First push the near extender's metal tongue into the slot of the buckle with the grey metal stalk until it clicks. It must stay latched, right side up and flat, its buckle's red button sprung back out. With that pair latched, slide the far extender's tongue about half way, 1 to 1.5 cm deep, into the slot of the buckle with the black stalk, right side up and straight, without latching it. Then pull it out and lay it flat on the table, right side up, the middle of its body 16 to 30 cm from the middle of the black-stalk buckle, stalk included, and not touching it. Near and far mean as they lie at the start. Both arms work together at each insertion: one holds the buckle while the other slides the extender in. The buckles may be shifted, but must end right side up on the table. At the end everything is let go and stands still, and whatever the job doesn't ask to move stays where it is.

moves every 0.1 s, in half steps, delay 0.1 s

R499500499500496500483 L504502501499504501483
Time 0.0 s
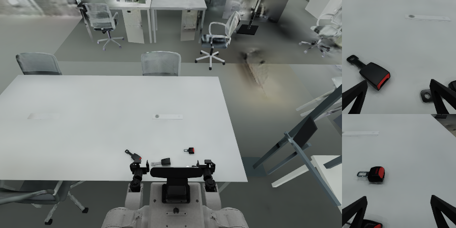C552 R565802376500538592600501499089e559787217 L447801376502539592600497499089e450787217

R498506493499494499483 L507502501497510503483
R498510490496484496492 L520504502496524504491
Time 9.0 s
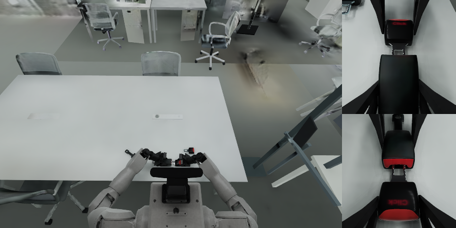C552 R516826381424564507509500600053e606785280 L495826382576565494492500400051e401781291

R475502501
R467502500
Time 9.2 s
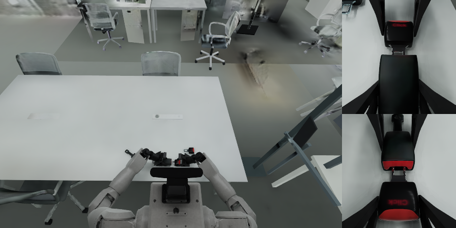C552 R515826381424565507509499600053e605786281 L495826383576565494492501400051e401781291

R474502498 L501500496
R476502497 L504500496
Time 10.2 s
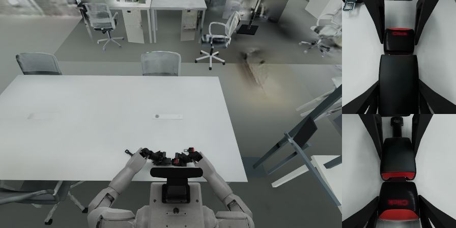C552 R510826383425565507509500600053e601787283 L494826384575565495493501400051e401781291

R480502492 L508502491
R480502492 L508502491
R480502492 L507504493
R480502492 L507504493
R480502492 L508504491
R480502492 L508502491
R493502490 L508502491
R503502491 L507504493
R508502491 L507504493
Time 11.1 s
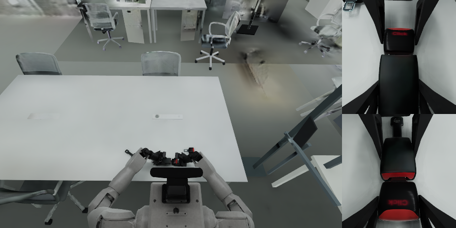C552 R510826383425565507509499600053e602787283 L494826384575565495493501400051e401781291

R508500494 L508502491
R511500494 L507502493
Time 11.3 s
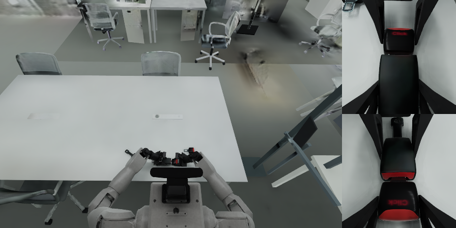C552 R510826382424565507509499600053e602787282 L494826383576565495493501400051e401781291

R514502494 L503504494
R514502494 L501504496
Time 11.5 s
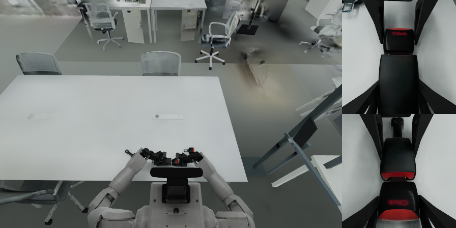C552 R511826382424565507509499600053e603786282 L495826383576565495492501400051e401781291

R517502494
R518502495
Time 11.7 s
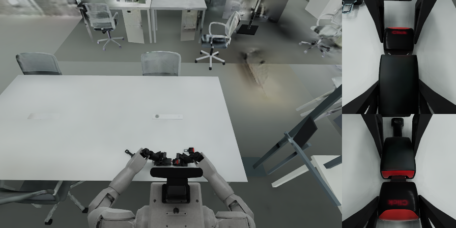C552 R512826382424564507509499600053e603786282 L495826383576565494492500400051e401781291

R517502497
R513502498
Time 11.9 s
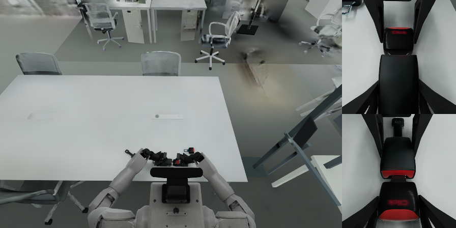C552 R512826381424564506508500600053e604786281 L496826382576564494492500400051e401781291

R508500500 L496500504
R507500501 L496500504
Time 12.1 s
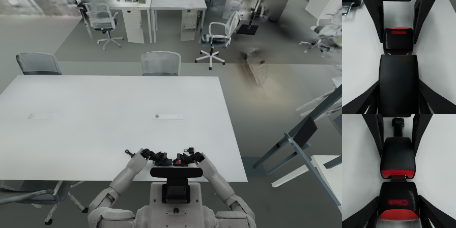C552 R513826381423564507508500600053e604786281 L496826382576564494492500400051e401782291

R507500501 L496500504
R507500501 L496500504
R507500501 L496498504
R504498501 L497498503
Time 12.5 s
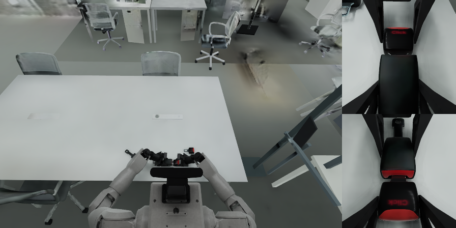C552 R513826381423564507508500600053e604786281 L497826382577564494491500400051e402782291

L499498504
hold
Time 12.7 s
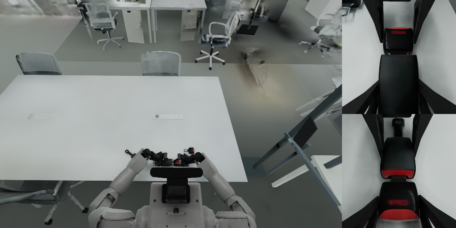C552 R513826381423564506508500600053e604786281 L497826382577564494491500400051e402782291

hold
R501500501500500500520 L499498501500500500522
R501498501500500500520 L499498501500500500522
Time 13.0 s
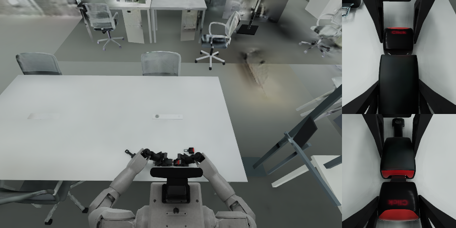C552 R513826381423564507508500600054e605786281 L497826382576564493491500400052e402782291

R500498500500500500516 L500498500500500500518
R494500495 L501496501
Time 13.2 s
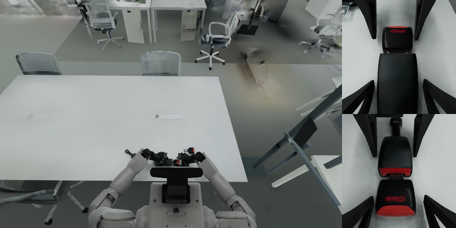C552 R515826382424564507509499600070e605786281 L496826382576564493491500400070e402782291

R496496496 L496488502
R501492499 L490480502
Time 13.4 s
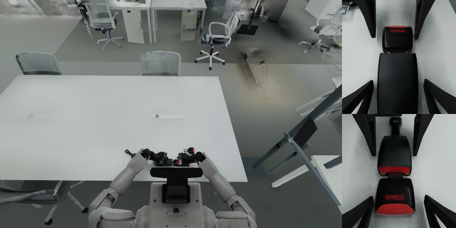C552 R515826382424564507509499600071e605785281 L496826382576564493491500400071e402782291

R510476498 L476458502500504500500
R518464495 L462436505
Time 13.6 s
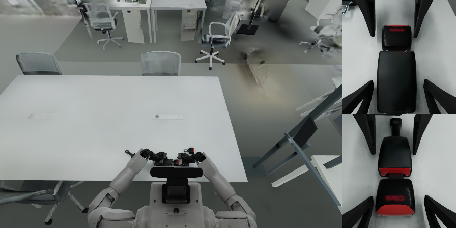C552 R515825381424564507509499600071e606785281 L494824381576564491490499401071e400780291

R535450500 L428436518503512500500
R545446504 L405448526503522500500
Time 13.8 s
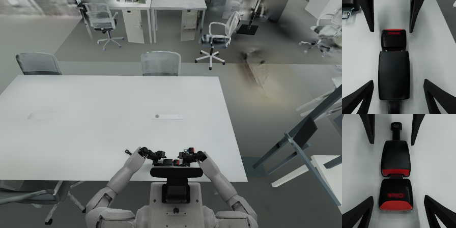C552 R518819382424564507509499600071e608784281 L489817381576564488485499401071e396778292

R562460525499498499500 L386470533501524501500
R571472542 L381484539501520501500
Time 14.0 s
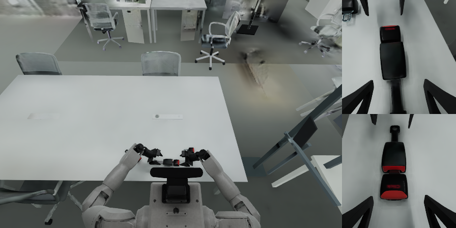C552 R522816382424564507508499600071e611782281 L481814382575564482478499403071e393775295

R578484557 L382490535501522501500
R580482567503498500500 L386492533501522501500
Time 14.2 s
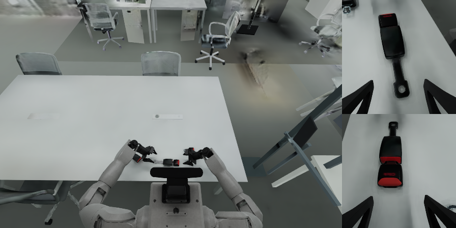C552 R531814387424564506508500600071e614780284 L466814386572564474467499406071e389771299

R578488565 L388490535500522500500e465446546
R576488566 L387486536501522499500e463440551
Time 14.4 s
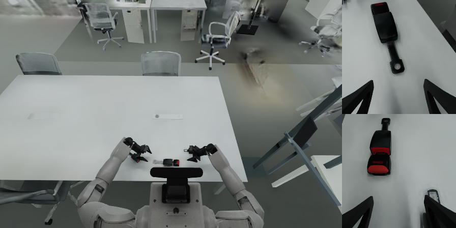C552 R537813392424565505507500600071e615778287 L458813388571564470461499408071e387768302

R568486559500498500500 L377484538501524501500
R564488555 L375482542503520503500
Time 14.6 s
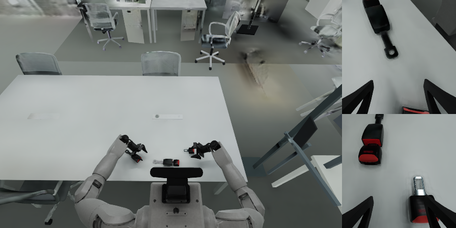C552 R545813398424565505506500600071e617776291 L447813390568563462452499412071e384763306

R544498544 L403488536503518500500e471430555
R529510536 L419498525503516500500e464414556
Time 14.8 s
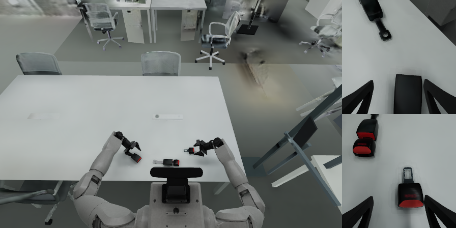C552 R552812404424565505506500600071e617774296 L433812394564564458446499416071e382756312

R508514518 L444506516501512501500e473432543
R492514506 L458510515503506500500e483450533
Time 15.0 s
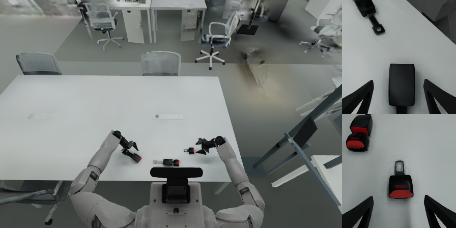C552 R555813407424565506507500600071e617774297 L429814393562564454441498419071e379751315

R484508499 L478502515e492472520
R487502499 L493490513
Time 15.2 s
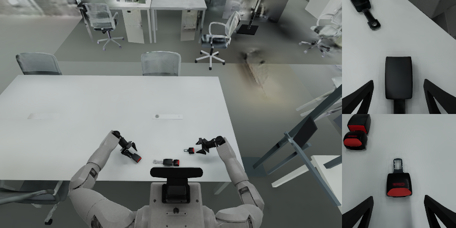C552 R554814407424565505507500600071e616774298 L427816394561564453440499420071e379749317

R494498500 L500492506
hold
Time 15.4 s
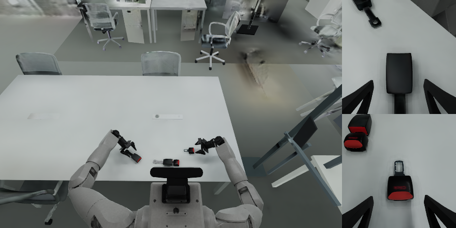C552 R553814407424564505506500600071e616774298 L426815395561564454440499420071e378748318

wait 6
R492514500500498500500 L507510496
R484526502 L511522491
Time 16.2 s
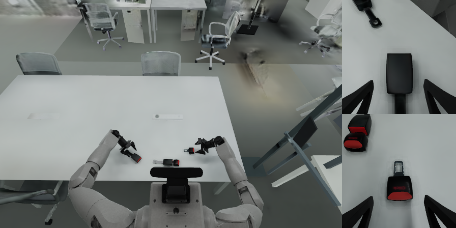C552 R553814407424565505506500600071e616774298 L427815395562564454441500419071e378748318

R479534502 L515532484
R476532502 L515534484e495488506
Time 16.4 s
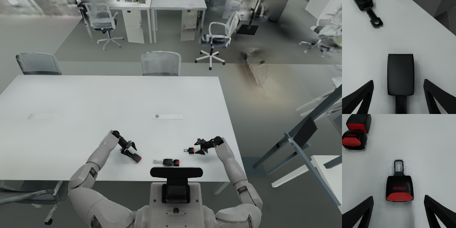C552 R551818407424565504505500600071e614775299 L427817395562564456442500419071e378748317

R479526502500498503500 L514530485e493482510
R485520505 L505516494
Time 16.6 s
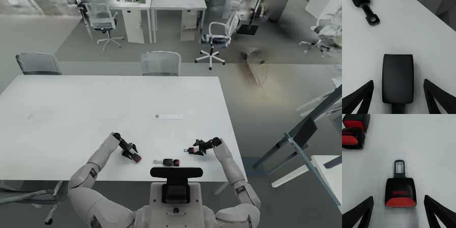C552 R549821407423564503504500600071e612776299 L430824390561564453441497420071e378747317

R493510504 L502496513
R494508503 L503500508
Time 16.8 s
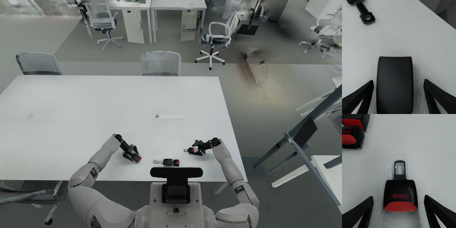C552 R548822407423564503503500600071e611776300 L430823391562564454441499419071e378747318

R493510502 L506508500e496484510
R490514502 L507514496e495482511
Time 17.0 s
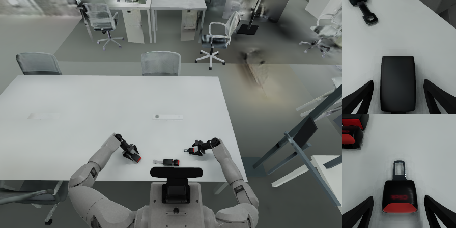C552 R548823407423564503504500600071e611777300 L431823392562564454441500419071e378746318

R489516500 L501508499
R493508502 L500496508
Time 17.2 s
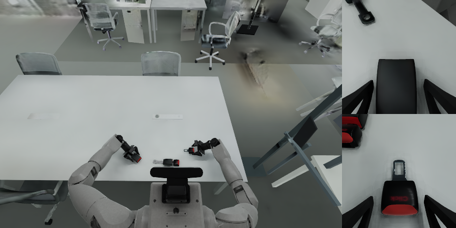C552 R547825407423564503503500600071e610777300 L432825390562564454440499420071e377745319

R496504502 L500502503
R497504503 L500506500
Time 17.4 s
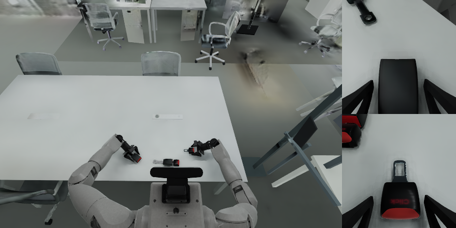C552 R546825407423564503503500600071e609777300 L432825391562564454441499420071e377745319

R496506502 L500506500e497486509
R496506502 L500506500e498484511
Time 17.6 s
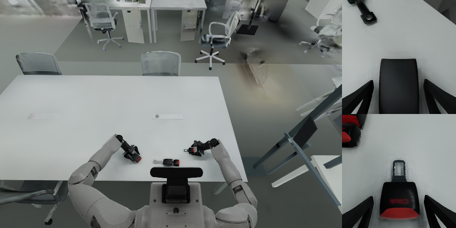C552 R546826407423564503504500600071e609777300 L432826390562564454441500419071e377744320

R497502500500500500464 L499498504500500503464
R499502501500500500464 L498490511503500500464
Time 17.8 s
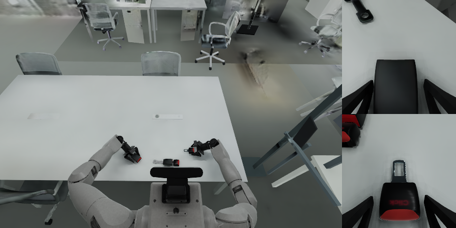C552 R546826407423564503503500600064e609777300 L432827390561564453440499420065e377743321

R499500501500500500478 L497496506501500501477
R500500500500500500483 L499498501500500500485
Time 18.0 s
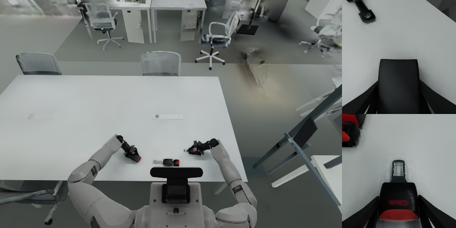C552 R546826407423564503503500600053e609777300 L432826390561564454441499420051e377743321

R500500500500500500483 L499498501500500500485
R499500499500500500483 L500498503500500500485
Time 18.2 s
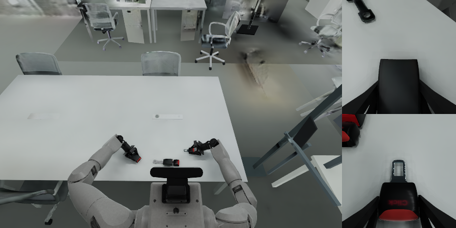C552 R546826407423564503503500600053e609777300 L432826390561564454441499420051e377743321

hold
hold
hold
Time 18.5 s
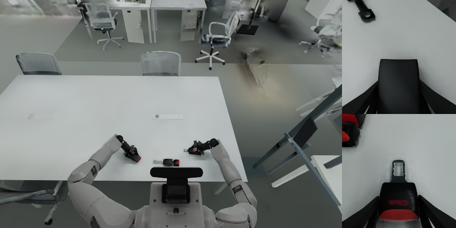C552 R546826407423564503503500600053e609777300 L432826390561564454441499420051e377743321

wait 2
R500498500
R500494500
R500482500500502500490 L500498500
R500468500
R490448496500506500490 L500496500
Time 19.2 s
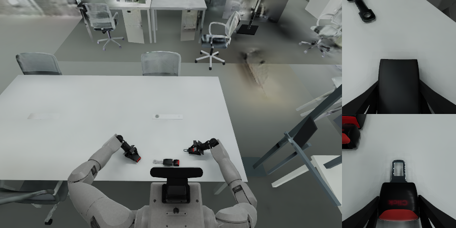C552 R545824407424564503504500600053e609777300 L432826391561564454441499420051e377743321

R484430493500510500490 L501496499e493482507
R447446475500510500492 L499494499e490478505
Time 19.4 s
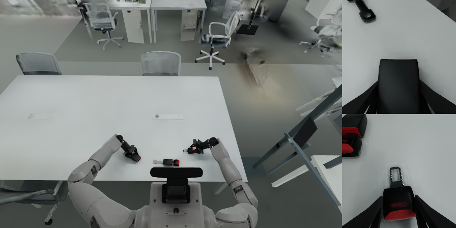C552 R544818408424565505506499600038e610777299 L432826390561564454441499419051e377742321

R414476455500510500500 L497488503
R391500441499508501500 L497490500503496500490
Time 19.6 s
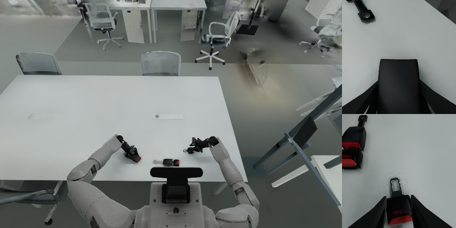C552 R537811406425565512513497599034e610778296 L432826390561564454441499419051e376740322

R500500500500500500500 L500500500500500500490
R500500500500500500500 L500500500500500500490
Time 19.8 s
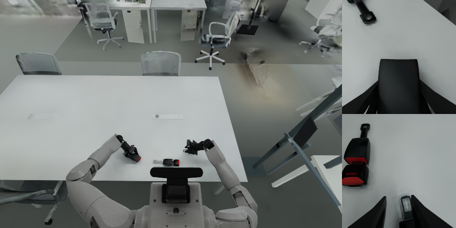C552 R527814399423563508510500600034e609780294 L432825390562564455441499419051e375740321

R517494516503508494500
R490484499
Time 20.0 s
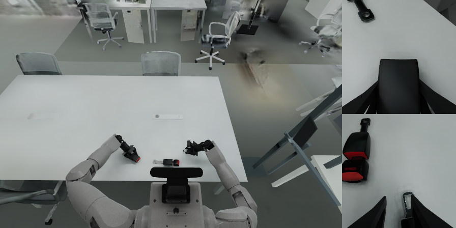C552 R533814403426566512515498599034e608780294 L430825390561565455442498419051e375740321

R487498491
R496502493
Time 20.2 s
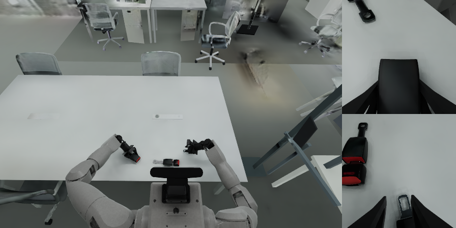C552 R531811404426566513515496599034e609780294 L431825390561565455442499419051e375740321

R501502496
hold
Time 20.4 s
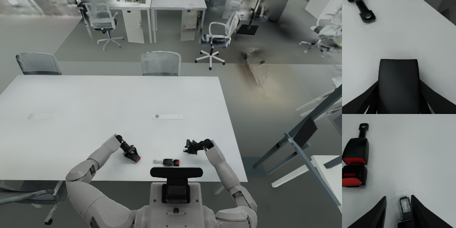C552 R531811403425565513514496599034e608780294 L431825390562565455442499419051e375740321

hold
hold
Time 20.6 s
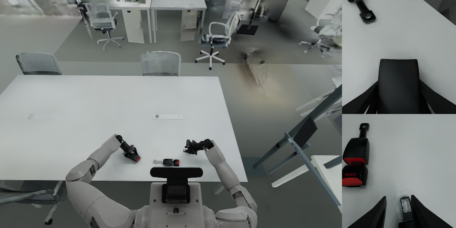C552 R531811403425565513514497599034e608780294 L431825390562565455442499419051e375740321

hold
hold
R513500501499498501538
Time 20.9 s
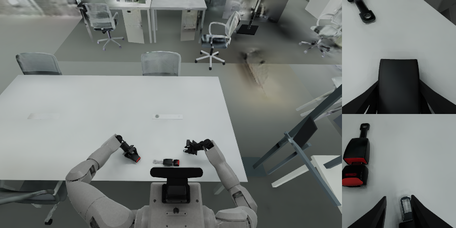C552 R531811403425565513514497599034e608780294 L431825390562565455442499419051e375740321

R524498503499496501538
R551494507499492501524
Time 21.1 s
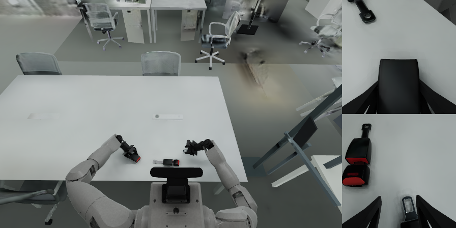C552 R532813402425565510512499599067e609780294 L431825390562565455442499419051e375740321

R574488512500490503505
R587492518501490501500
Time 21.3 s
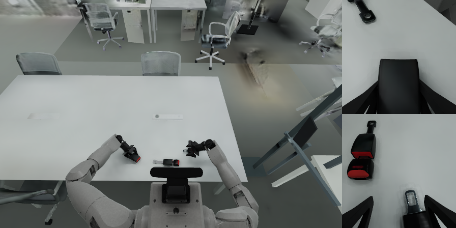C552 R538813401423564505508501600071e612778294 L431825390562565455442499419051e375740321

R587494521501490501500
R551504515500492500500
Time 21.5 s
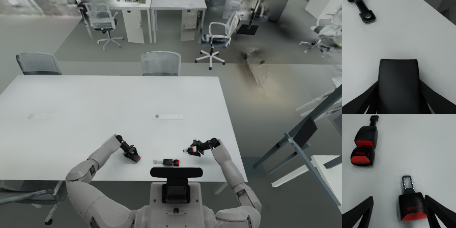C552 R545812402423564503505501600071e614776295 L431825390562565455442499419051e375740321

R522514512
R500508506
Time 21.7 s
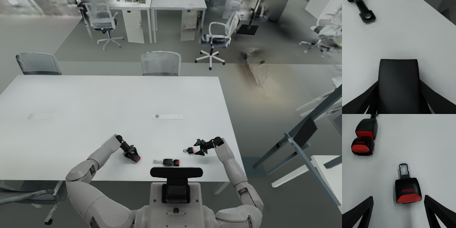C552 R551814404423564502504502600071e615775297 L431825390562565455442499419051e375740321

R492504500
R493498502
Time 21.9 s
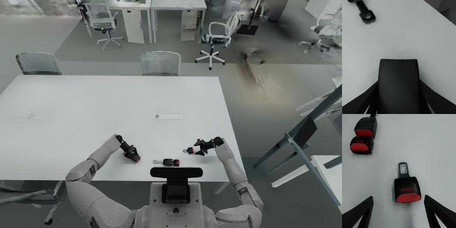C552 R550814404423564502503502600071e615775297 L431825390562565455442499419051e375740321

R497498503
R497498503
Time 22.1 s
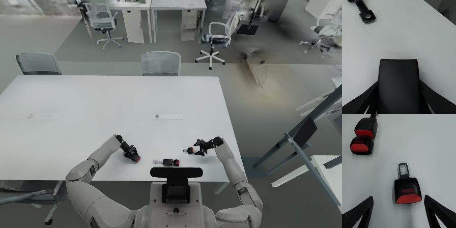C552 R550814404423563502503502600071e615775297 L431825390562565455442499419051e375740321

R497498503
hold
hold
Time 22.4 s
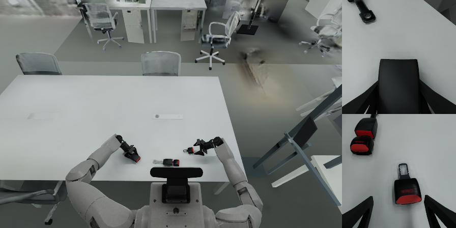C552 R550814404423563502503501600071e615775297 L431825390562565455442499419051e375740321

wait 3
R498508511501494499500
R495516523503490500500
